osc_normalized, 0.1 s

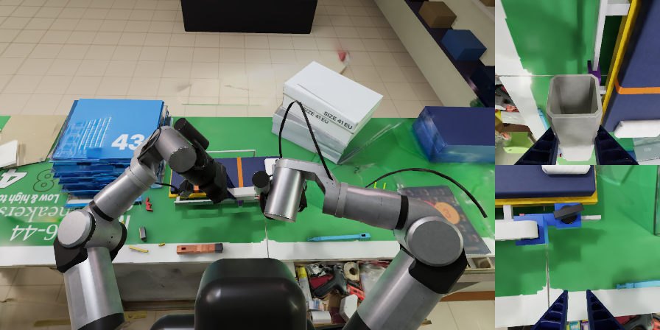R 388 -154 162, 39 -13 -91, -1 -99 14, 19. L 444 -5 155, 4 -47 -88, 100 6 2, 32. Camera -5 -1 922, 59 -6 -81, -4 -100 4

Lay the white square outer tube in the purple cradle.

[0.000, 0.000, 0.000, 0.000, 0.000, 0.000, 0.64, 0.003, -0.004, 0.003, 0.000, 0.000, 0.000, 1.00]
